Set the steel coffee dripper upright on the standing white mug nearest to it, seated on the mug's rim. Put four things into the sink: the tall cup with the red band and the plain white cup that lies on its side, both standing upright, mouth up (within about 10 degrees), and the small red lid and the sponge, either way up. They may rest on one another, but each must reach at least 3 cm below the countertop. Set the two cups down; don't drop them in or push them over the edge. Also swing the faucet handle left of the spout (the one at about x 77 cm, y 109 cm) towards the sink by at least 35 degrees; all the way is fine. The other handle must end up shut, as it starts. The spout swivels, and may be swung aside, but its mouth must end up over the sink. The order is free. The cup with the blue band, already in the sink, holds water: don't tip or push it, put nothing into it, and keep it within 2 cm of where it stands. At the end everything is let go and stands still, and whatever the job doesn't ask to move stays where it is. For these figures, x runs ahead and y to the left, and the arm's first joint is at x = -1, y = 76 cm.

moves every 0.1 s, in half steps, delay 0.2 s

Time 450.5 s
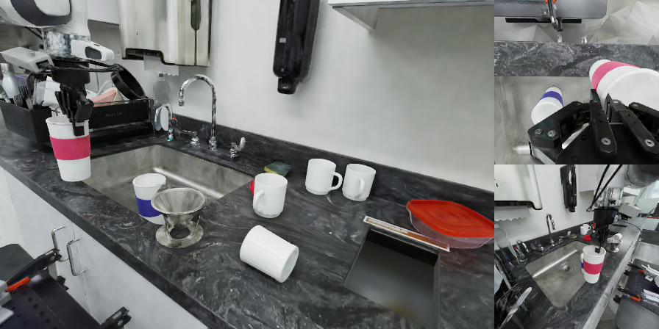C521 R399552410493600504418492556007e388441297

hold
R502504498
R502506500
R502506500
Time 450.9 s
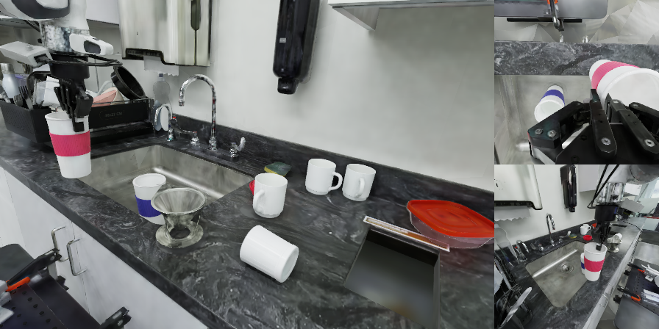C521 R400550409494600505418492556007e388441295

R502506500
R500506500
R500504500
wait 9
R504498521
R506498537502502500494
R510506582504504499494
R510516618506506499494
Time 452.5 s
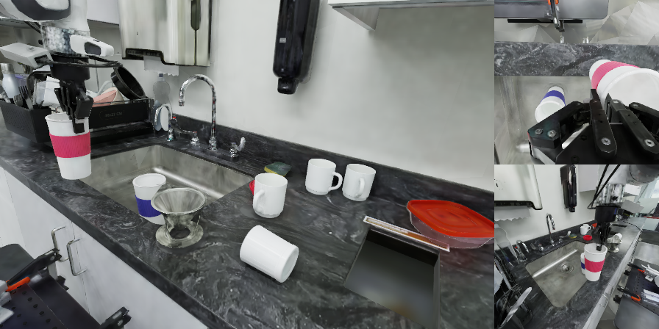C521 R400550410494600505418492557007e389441298

R495560640
R479602651
R461646636494498503494
R447672620491496505494
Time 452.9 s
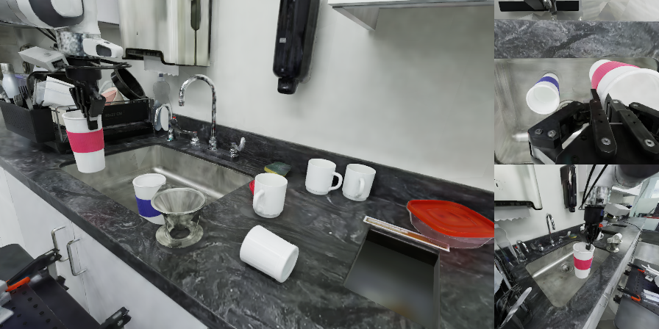C521 R402553423496600509419492558007e392440309

R446674596491496507494
R450666578493498507494
R461632554495500505494
R469604537
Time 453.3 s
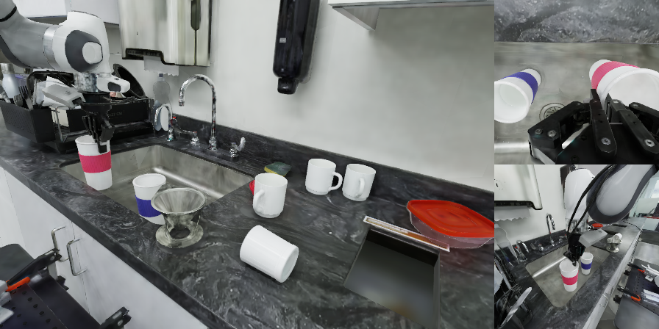C521 R396579439495600505418493557007e402445339

R477570523
R482546514
R487524510
R487510506
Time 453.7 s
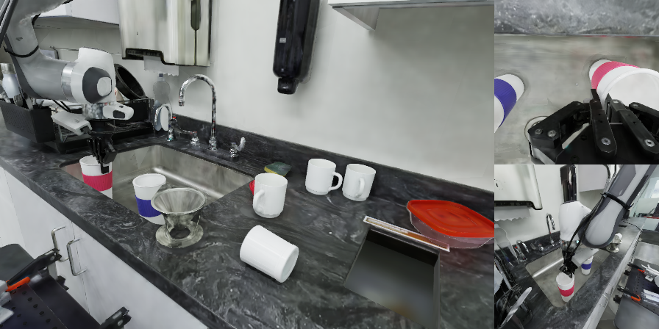C521 R394593443493600503419492558007e407451353

R487502504
R488502501
R488502501502498498526
R490502501502498498526
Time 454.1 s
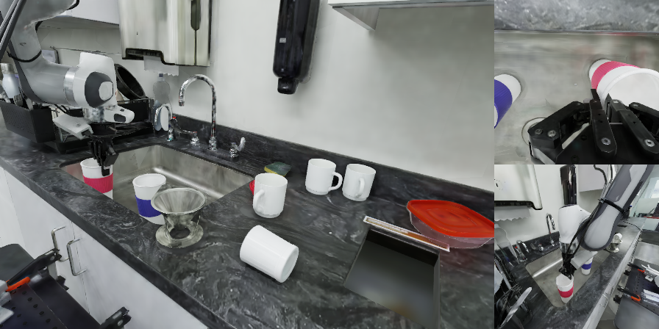C521 R394594444493600503419492558007e407452354

R490502499500498498525
R495504493498500498516
R499504492498500500508
R501504492
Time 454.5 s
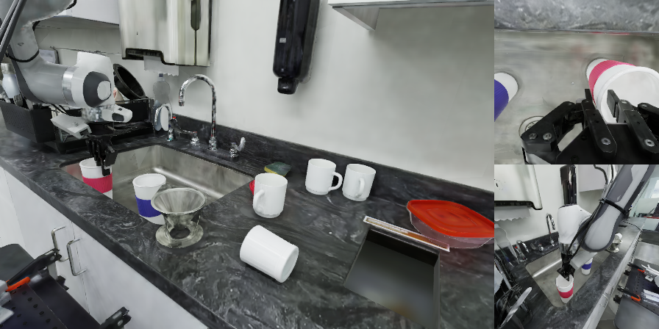C521 R392594445494600505418492557032e406452354

R503504492
R503504492
R501504492
R501502494
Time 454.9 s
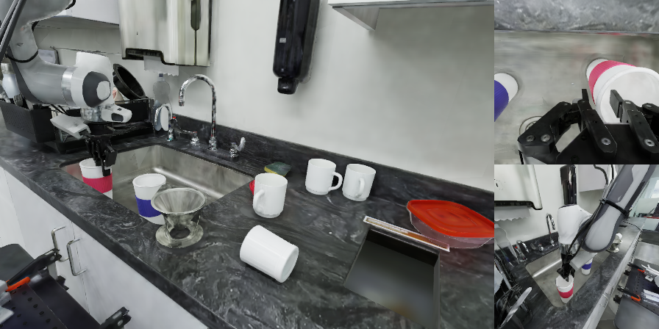C521 R393594445494600505418492557032e406452355

R500502496
hold
hold
hold
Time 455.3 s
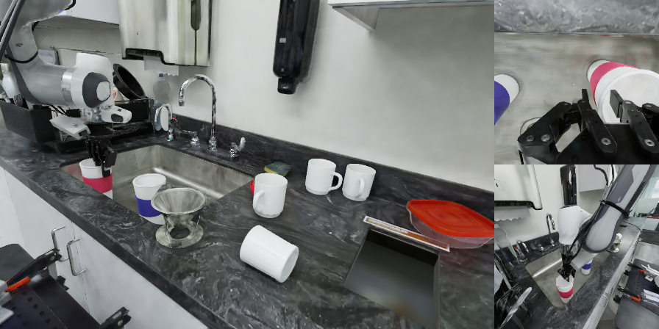C521 R393595444494600504418493557032e406452354

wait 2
R500484500
R500470498
R502444500502500500500
R504420500502502498500
R517416522507516495500
R527420544511530493500
R541438574517550492500
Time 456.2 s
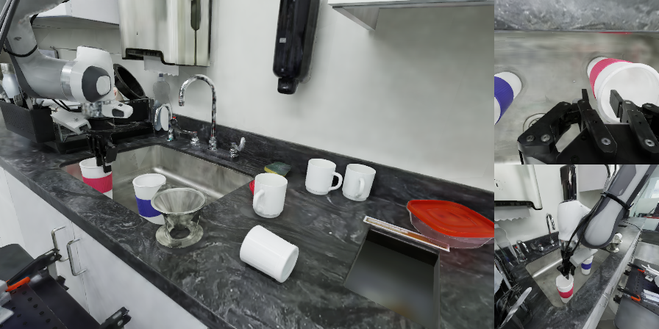C521 R394588446495600506419492559032e405450351

R554454597521562491500
R562462617528568489540
R558468632531568492540
R555468640533568496540
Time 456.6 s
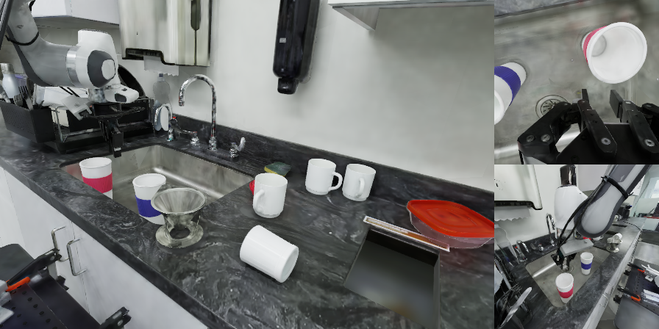C521 R403578456502599516438489578034e405449349

R553466644534566498540
R554460648536564500534
R556454650536562502526
R556446650536558504518
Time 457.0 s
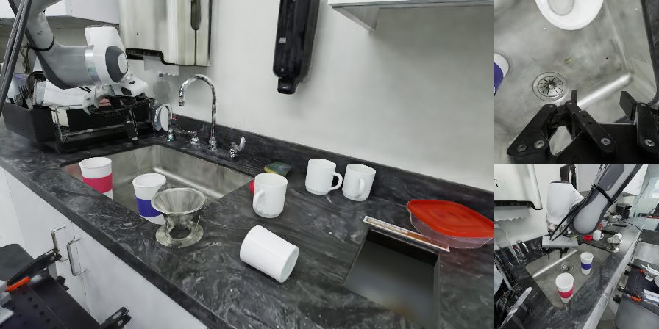C521 R413572474512595530467475591067e404452355

R558442652537556507510
R553446646535550506500
R550452637533544506500
R538474620526534505500
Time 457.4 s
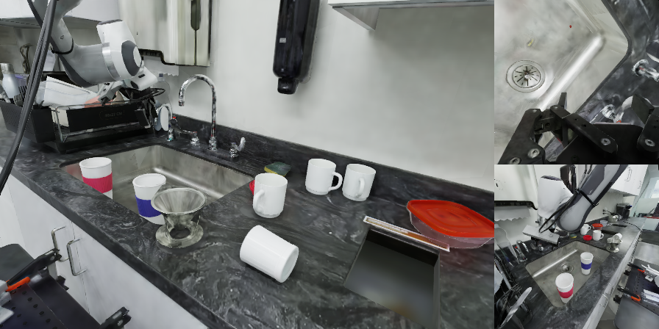C521 R423562493520589541496459591085e404457361

R527492604522526505500
R516514583514516502500
R506528567510510501500
R498524550508504501500
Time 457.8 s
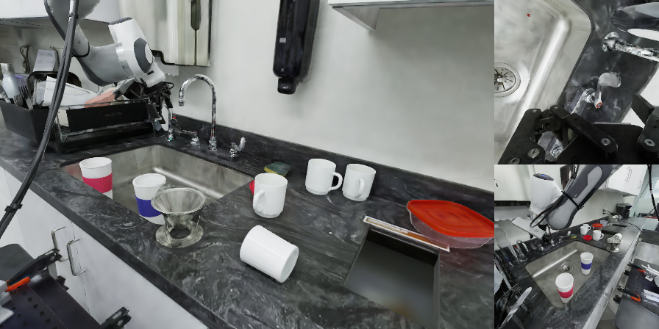C521 R430559505524585546510451586085e404463367

R491514537506502501500
R490504529506502501500
R489498523506502501500
R489496521506502501500
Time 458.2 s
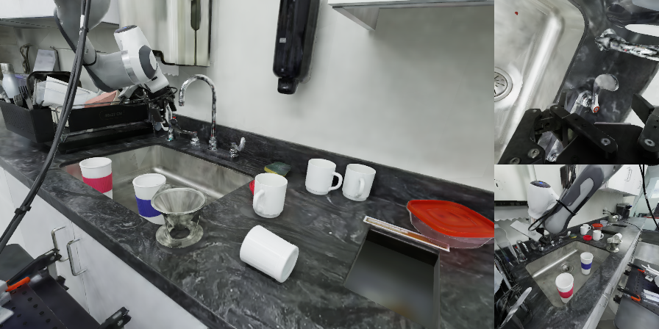C521 R431563509524585546511450586085e404466371

R490498519
R490500517
R493502511
R495502507
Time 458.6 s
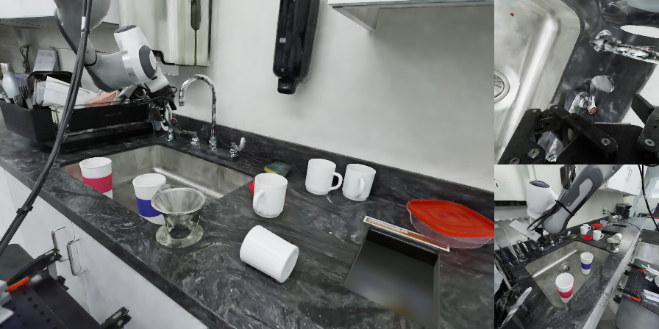C521 R431562511525584548511449585085e404467372

hold
hold
hold
hold
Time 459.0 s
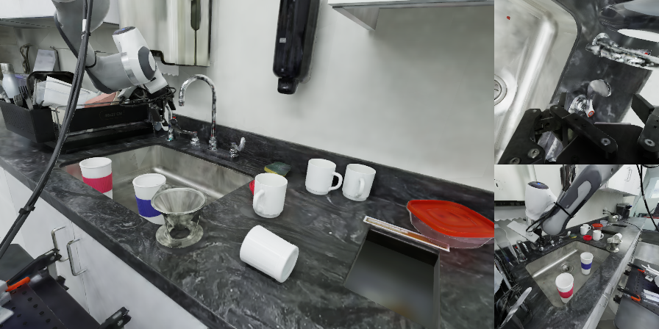C521 R430562512525584548511448585085e403468373

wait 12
R505508505
R509516511
R514532520
R518546530
R523552539
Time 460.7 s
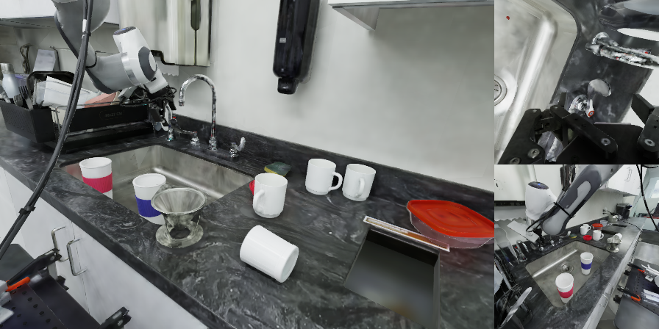C521 R430563512525584548512448585085e403469374

R525554543
R523548543
R521540539
R516530520
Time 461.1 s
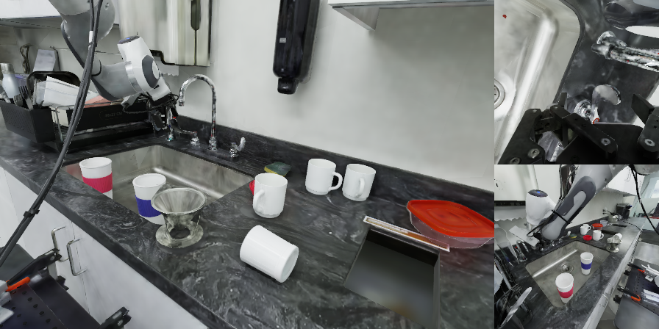C521 R432570515525585547513449585085e404474377

R510524499500496496500
R511520473500492486500
R514516453497488477500
R520510438494486467500
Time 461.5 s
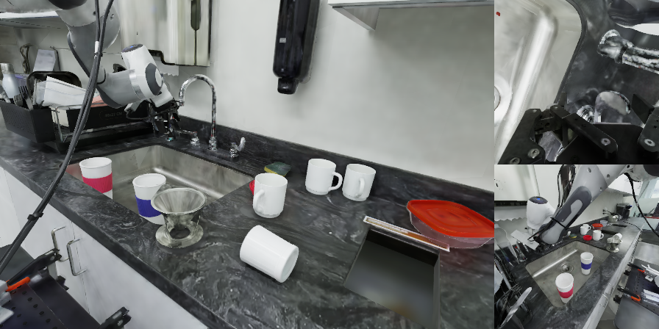C521 R433574516525584548512448585085e404477379

R521500428490488465500
R526490423489488462500
R530486421487490462500
R535486426484490464500
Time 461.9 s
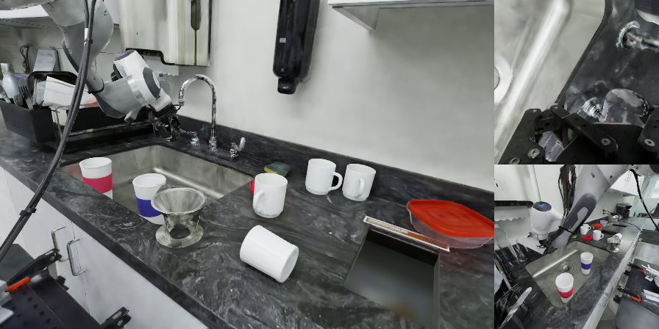C521 R437576509537580548496450587085e398475378

R537488430484492466500
R533490442485494474500
R528492449487496478500
R519494460490498487500
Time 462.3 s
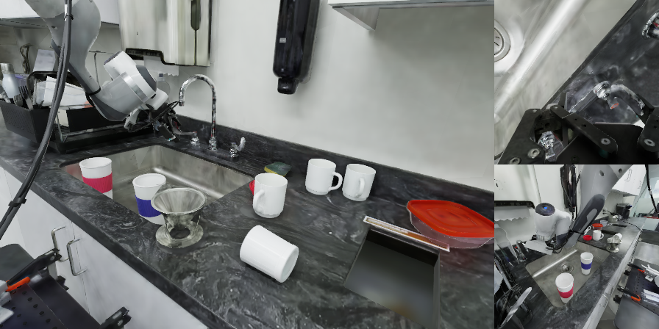C521 R442575502548576545483458589085e392472375

R512494469493500491500
R507496475495502493500
R505496478495502495500
R502496480495502495500
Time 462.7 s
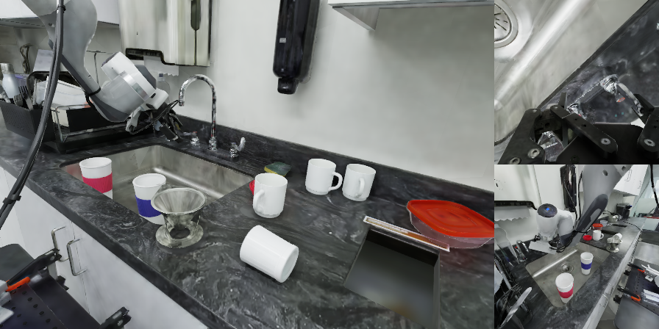C521 R444574500550574544480461590085e391471374

R502496480497502496500
R502496484
R499498488
R501498492
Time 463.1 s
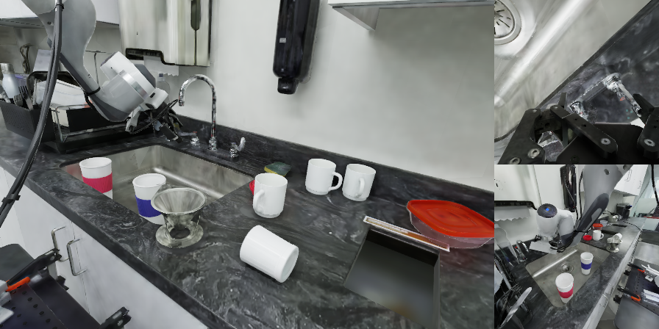C521 R444574498552574543479462590085e390470374

hold
hold
hold
hold
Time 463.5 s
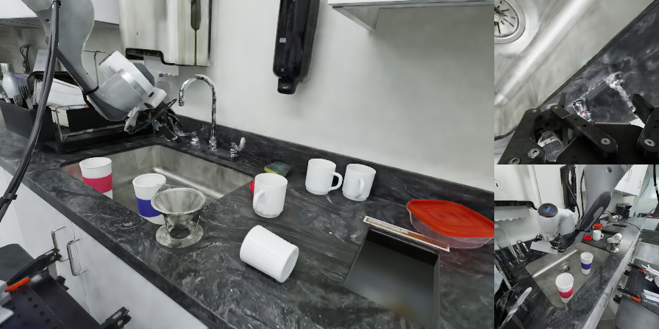C521 R444574497552574542480463591085e390469373

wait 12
R490490499
R481478494
R461450477498498500500
R444426461
R455416428482490496500
R470418402471480492500
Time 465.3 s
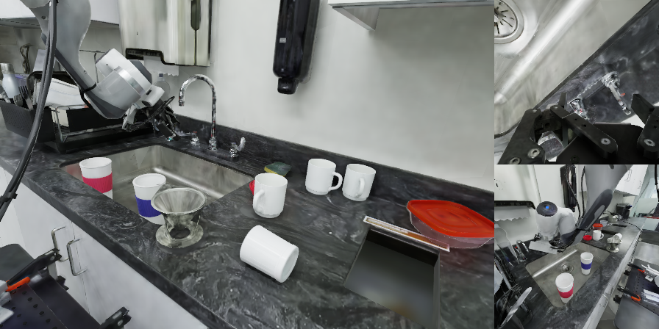C521 R441571497553573543479463590085e389467371

R506438374453466488500
R534456357441454485500
R553476349435446486500
R563486349435442488500
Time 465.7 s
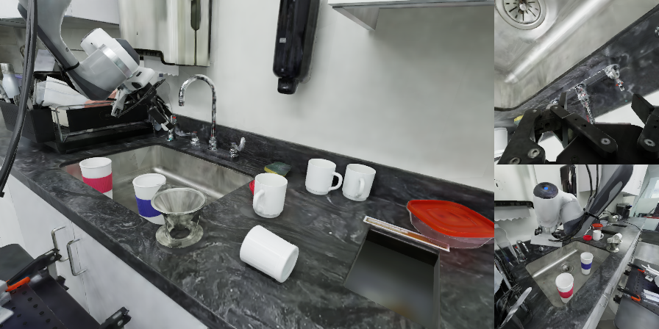C521 R440559484554576536466481592085e391456359

R567492351435442488500
R567494351437440490500
R562496355436440492500
R562496355438438492500
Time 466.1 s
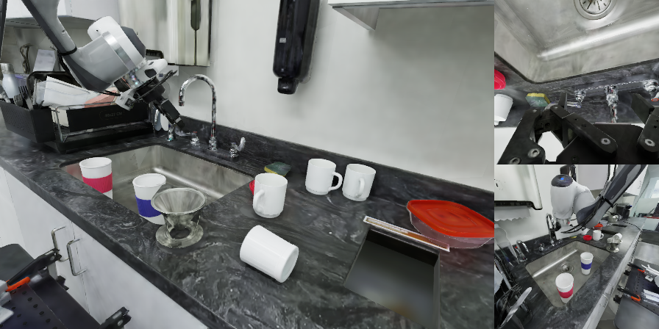C521 R452558463553581523443514581085e399448348

R562494355440438495500
R564494355440438495500
R564492355442440497500
R564492355442440499500
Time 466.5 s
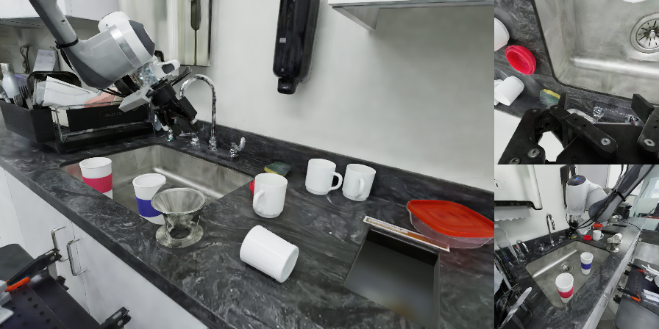C521 R464560442552584512425539553085e404444338

R563492353443440501500
R563492353443440503500
R561492350445440503500
R561492350445440505500
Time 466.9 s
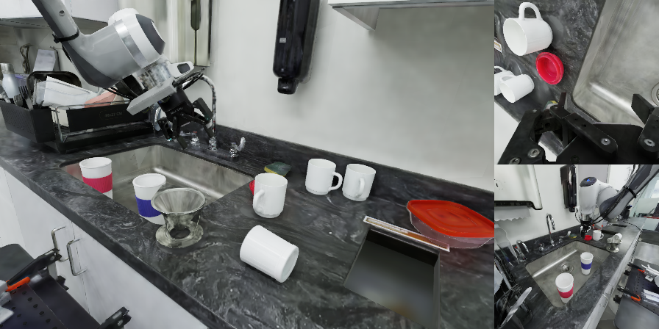C521 R475560421552585500416551517085e408442327

R559492350447442508500
R557492350446442510500
R555492352446442510500
R553494351448442512500
